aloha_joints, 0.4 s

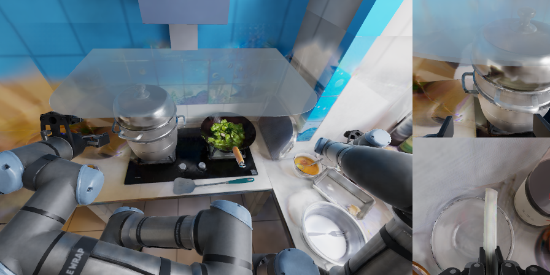R joints -122 -112 -106 -29 93 -7, 500 -759 325, 35 -16 -92, -41 -91 0, 13. L joints -11 -30 -126 -97 34 70, 374 365 641, 84 0 -54, -1 -100 -2, 88. Camera -73 -4 1109, 68 -4 -73, -3 -100 3
[-0.196, -0.523, -2.202, -1.686, 0.598, 1.226, 1.00, -2.125, -1.959, -1.856, -0.500, 1.620, -0.127, 0.15]

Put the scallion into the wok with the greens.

[-0.196, -0.523, -2.202, -1.686, 0.598, 1.226, 1.00, -2.089, -1.790, -1.963, -0.560, 1.607, -0.093, 0.15]
